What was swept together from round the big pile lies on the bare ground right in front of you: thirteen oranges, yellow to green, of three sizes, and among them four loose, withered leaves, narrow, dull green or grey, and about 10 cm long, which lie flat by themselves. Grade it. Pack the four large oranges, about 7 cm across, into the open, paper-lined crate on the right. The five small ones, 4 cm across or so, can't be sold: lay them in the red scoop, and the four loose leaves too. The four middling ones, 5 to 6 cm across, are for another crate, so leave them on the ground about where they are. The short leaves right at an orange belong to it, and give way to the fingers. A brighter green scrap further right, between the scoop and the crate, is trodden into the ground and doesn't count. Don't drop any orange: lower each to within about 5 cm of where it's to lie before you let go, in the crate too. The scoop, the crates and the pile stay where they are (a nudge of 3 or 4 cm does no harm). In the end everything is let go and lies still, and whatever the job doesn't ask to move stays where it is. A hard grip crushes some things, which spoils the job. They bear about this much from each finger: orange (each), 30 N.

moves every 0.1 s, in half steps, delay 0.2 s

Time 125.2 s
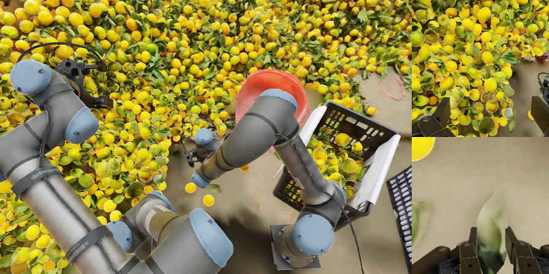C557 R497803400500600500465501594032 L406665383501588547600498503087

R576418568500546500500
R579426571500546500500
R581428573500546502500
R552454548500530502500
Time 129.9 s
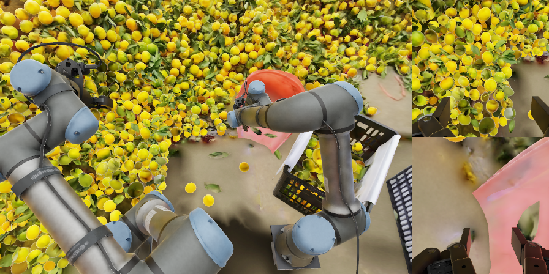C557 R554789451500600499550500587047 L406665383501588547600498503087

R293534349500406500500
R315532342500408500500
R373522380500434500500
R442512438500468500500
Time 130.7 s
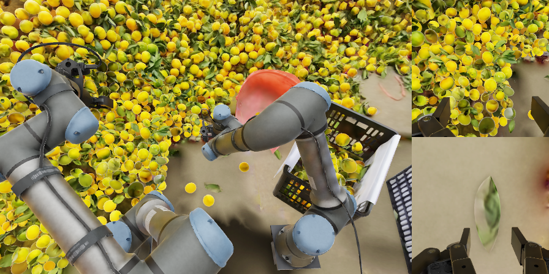C557 R514795421500600500488500599047 L406665383501588547600498503087

R500536502
R502606502
R504638498
R506596497
R502530498
R500502500
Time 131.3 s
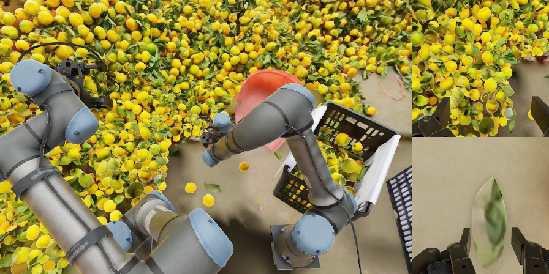C557 R514813421500600500488500599047 L406665383501588547600498503087

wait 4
R502502500
hold
R502504500
hold
hold
hold
R500502500
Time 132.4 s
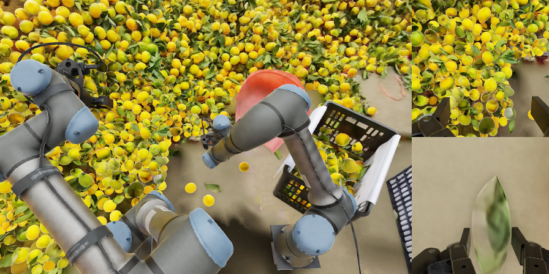C557 R514813421500600499488501599047 L406665383501588547600498503087

hold
hold
hold
R500502500
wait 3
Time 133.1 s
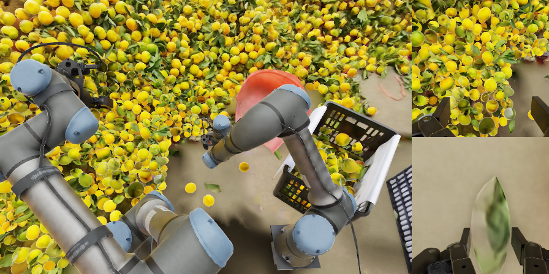C557 R514814420500600500488501599047 L406665383501588547600498503087

hold
hold
R500498500
R500496500
R502494498
R500494498
R500496500
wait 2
R498498500500500500493
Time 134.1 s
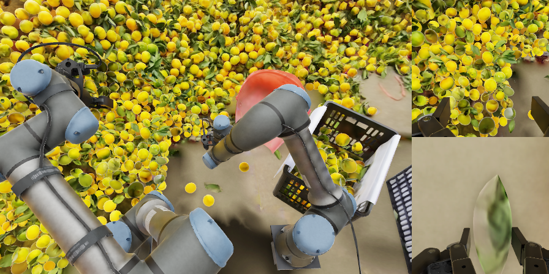C557 R515813420500600499488501599047 L406665383501588547600498503087

R498496500500500500493
R498496500500500500494
R498498502
hold
hold
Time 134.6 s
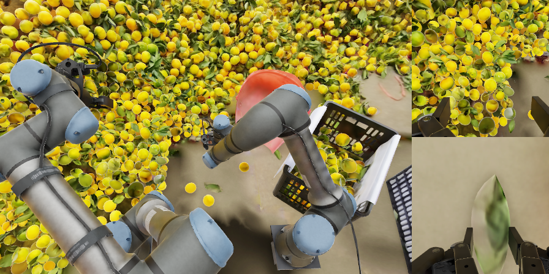C557 R514813420500600499488501599041 L406665383501588547600498503087

hold
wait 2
R510478503
R519454508
R545424525500512500500
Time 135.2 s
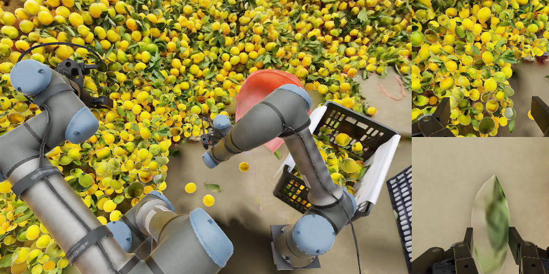C557 R515811421501600499488501599041 L406665383501588547600498503087

R565414539500524500500
R586412550500534500500
R589416552502534502500
R591420556502534502500
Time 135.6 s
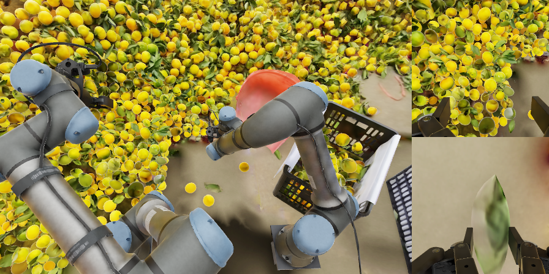C557 R527797427501600499502501600041 L406665383501588547600498503087

R593422556502534502500
R595426555500532500500
R595426555500532500500
R559452537500520500500
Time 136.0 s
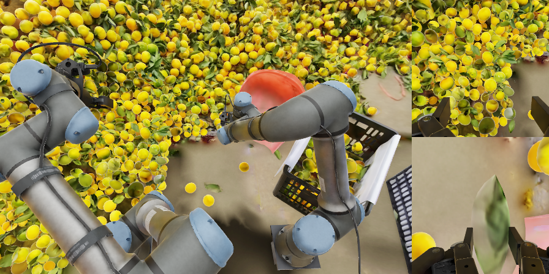C557 R542785435500600499520500598041 L406665383501588547600498503087

R526476517500510500500
hold
hold
R498498502
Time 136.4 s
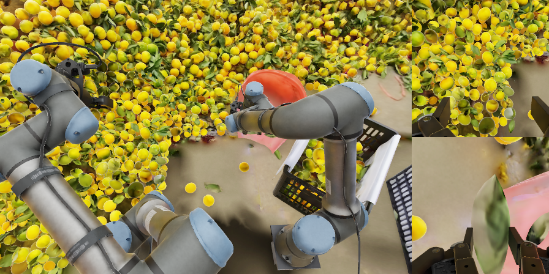C557 R549780440501600499529501596041 L406665383501588547600498503087

R498498502
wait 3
R518514518
R567556559
R637612601
R688654613
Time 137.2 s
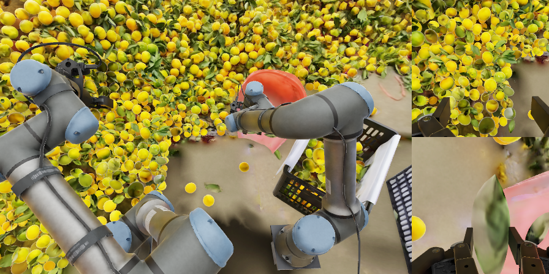C557 R556785446500600499529500596041 L406665383501588547600498503087

R696660594
R647622555
R575562521
R522518501
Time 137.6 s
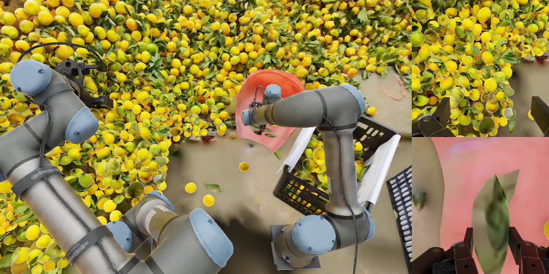C557 R585809461500600499529501596041 L406665383501588547600498503087

R504504498
R504504498
R502504498
R502504498
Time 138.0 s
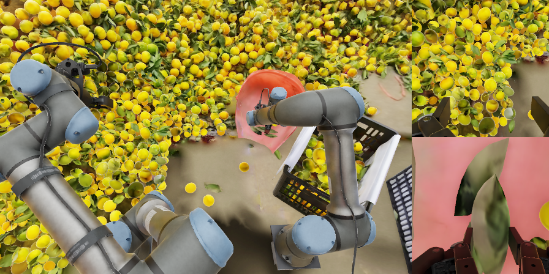C557 R587810462500600499529501596041 L406665383501588547600498503087

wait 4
R502500500500500500513
R502500500500500500513
R495474495500500500512
R489450489
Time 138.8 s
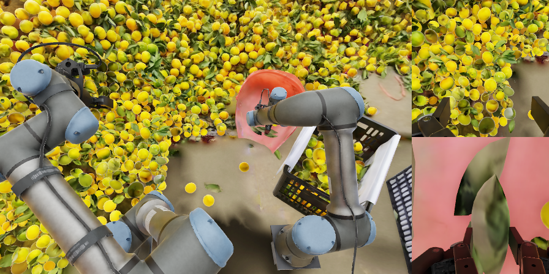C557 R587810462500600499529501596054 L406665383501588547600498503087

R468420465503496506500
R450408447506490513500
R433408427506488517500
R429416424506486517500
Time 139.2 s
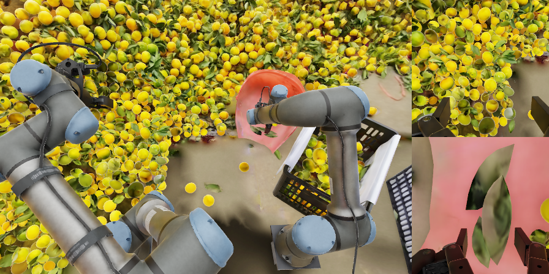C557 R583800456498600500527501596054 L406665383501588547600498503087

R450448449503492510500
R475474479503496506500
R496496502
R498496502
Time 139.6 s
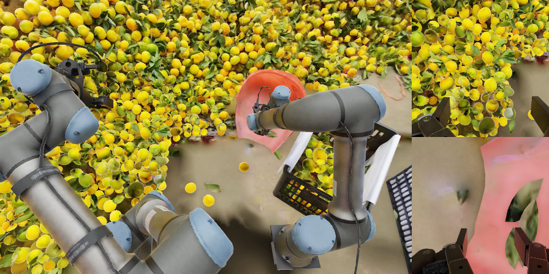C557 R574789446490599502522500598054 L406665383501588547600498503087

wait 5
R485500494
R445506474
R388514440
R340520404500498498500
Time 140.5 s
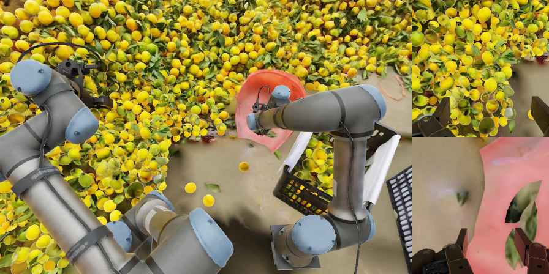C557 R571789445490599502522500598054 L406665383501588547600498503087

R313520367
R308520337
R319518312
R342516299
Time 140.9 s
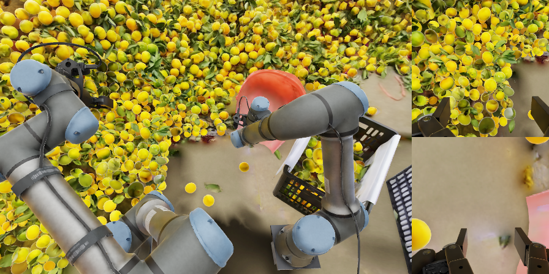C557 R536793419490600502521500598054 L406665383501588547600498503087

R374510295
R405506310
R439502336
R463500373
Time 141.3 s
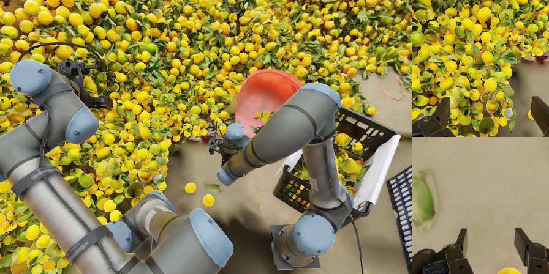C557 R514795384490600502521500598054 L406665383501588547600498503087

R481498422
R492500465
R499500492
hold
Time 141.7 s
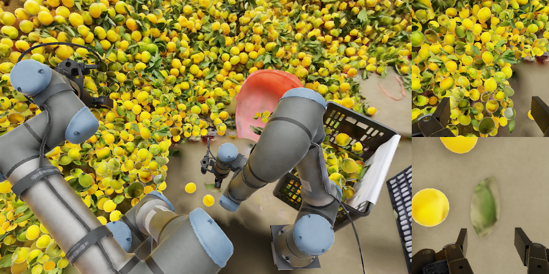C557 R510794371490600502521500598054 L406665383501588547600498503087

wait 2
R498522500
R490568503500496500500
R486614504500492500500
R490610501500490500500
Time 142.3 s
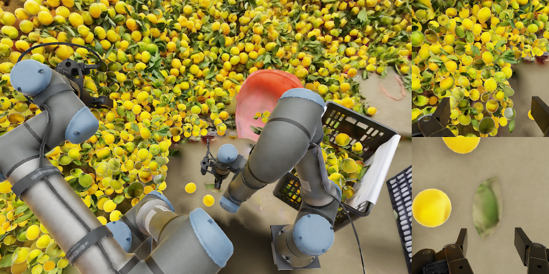C557 R509801371490599502520500598054 L406665383501588547600498503087

R498562498500494500500
R500518498
hold
hold
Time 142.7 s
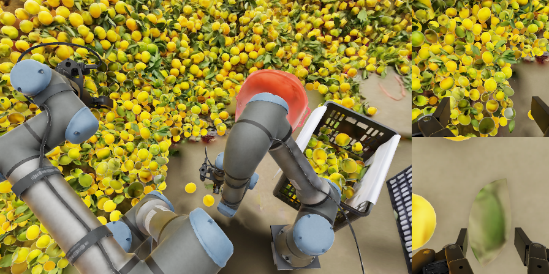C557 R509812371490599502517500599054 L406665383501588547600498503087

hold
hold
hold
hold
R500502498
hold
hold
R500502500
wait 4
R500502502
hold
hold
hold
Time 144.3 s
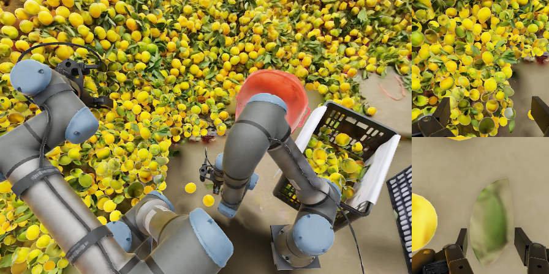C557 R509813371490599502517500599054 L406665383501588547600498503087

R500502500
hold
hold
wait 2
R500502500
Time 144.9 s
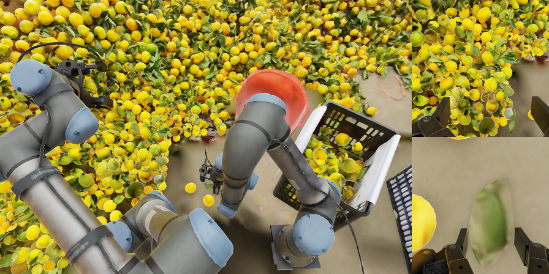C557 R509813371490599502517500599054 L406665383501588547600498503087

hold
hold
R500502500
hold
hold
hold
R500502500
hold
hold
hold
R500502500
hold
hold
R500502500
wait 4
R500498500
R502496500
R502494500
R502496500
hold
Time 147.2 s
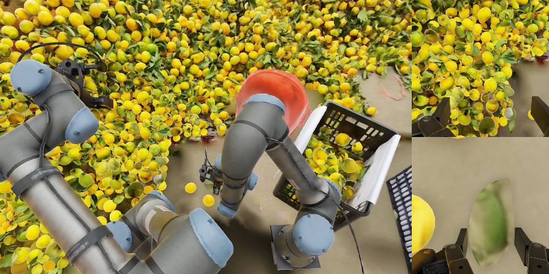C557 R509813371490599502517500599054 L406665383501588547600498503087

R502498500500500500494
R502498500500500500494
R502498500500500500494
hold
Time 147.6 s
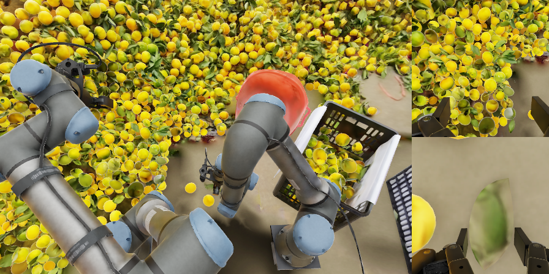C557 R509813371490599502517500599049 L406665383501588547600498503087

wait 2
R505476507
R512454517
R529426543500516500500
R541416562500534500500
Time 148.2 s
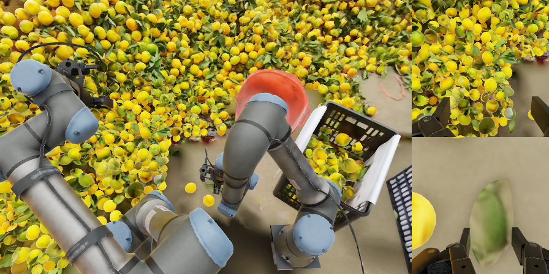C557 R510809372490599502517500599048 L406665383501588547600498503087

R552414583500546500500
R552418587500546500500
R557426592500546500500
R557426592502548502500
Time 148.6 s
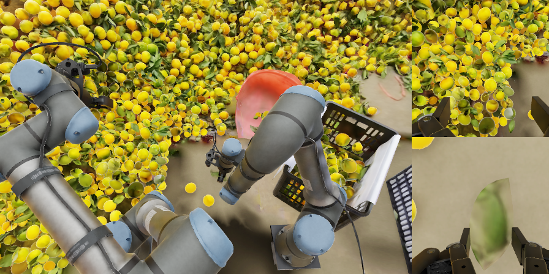C557 R518795385491600504539500592048 L406665383501588547600498503087

R557430594502546502500
R559428592500546500500
R537454560500530500500
R515478526500514500500
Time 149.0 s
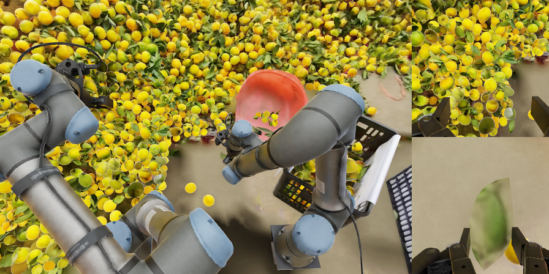C557 R529782401492599507563500577048 L406665383501588547600498503087

hold
hold
hold
R500506518500504500500
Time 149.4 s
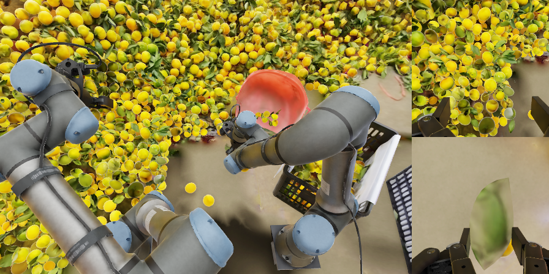C557 R531779404493599507568500573048 L406665383501588547600498503087

R511518563500520500500
R533536625500542500500
R563558680500562500500
R599580712500574498500
R634600720498580498500
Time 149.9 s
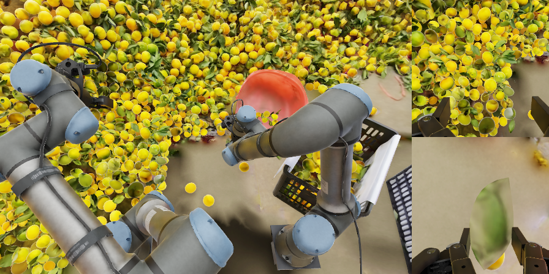C557 R535784423494599509582500557048 L406665383501588547600498503087

R661610707498578500500
R669608672500572500500
R651592625500558500500
R607564574500538498500
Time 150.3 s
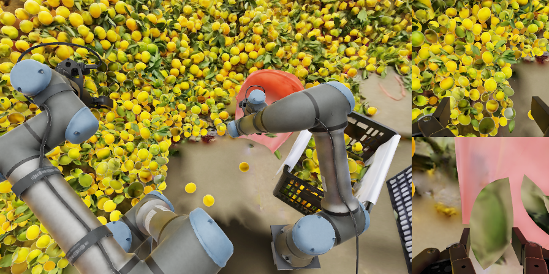C557 R561802461498599510599500513048 L406665383501588547600498503087

R552532532500516500500
R515512506
hold
hold
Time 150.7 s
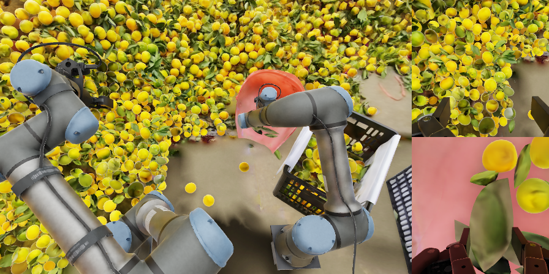C557 R574810470501599511600500497048 L406665383501588547600498503087

hold
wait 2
R502500500500500500540
R502500500500500500540
R500474498500500500539
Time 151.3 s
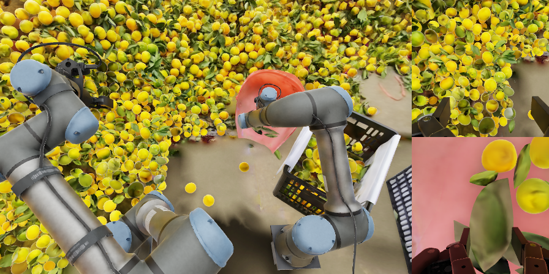C557 R574810470501599511600500497049 L406665383501588547600498503087

R500448496500500500526
R497410490500500500514
R495392489
R490382481
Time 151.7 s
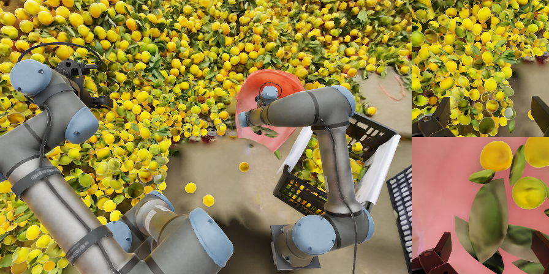C557 R575803469501599510600500497088 L406665383501588547600498503087

R487382477
R482388466
R477392458
R471404441
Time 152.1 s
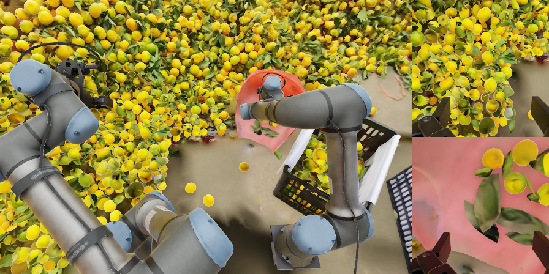C557 R573783465501599510600500496088 L406665383501588547600498503087

R468412431
R478446450
R488474481
R498496500
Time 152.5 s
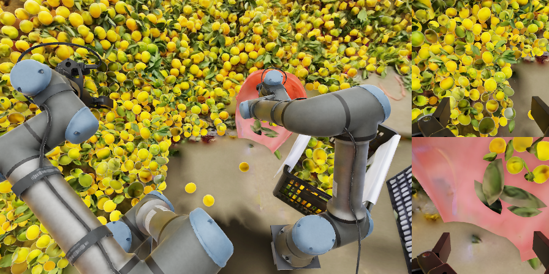C557 R568768454500599510600500497088 L406665383501588547600498503087

hold
hold
hold
hold
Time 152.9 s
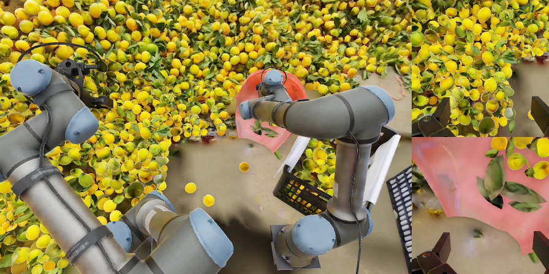C557 R568768454501599510600500497088 L406665383501588547600498503087

hold
hold
hold
hold
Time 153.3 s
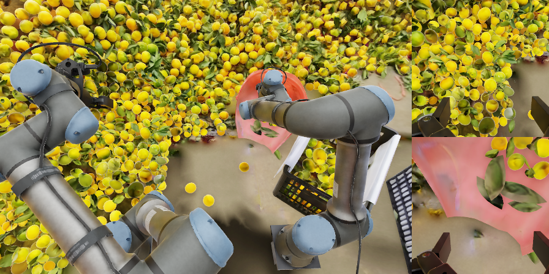C557 R568768454501599510600500497088 L406665383501588547600498503087

hold
hold
hold
hold
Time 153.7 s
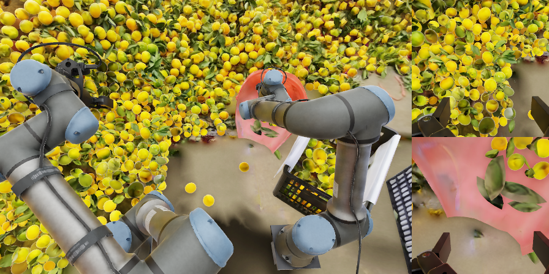C557 R568768454501599510600500497088 L406665383501588547600498503087

done
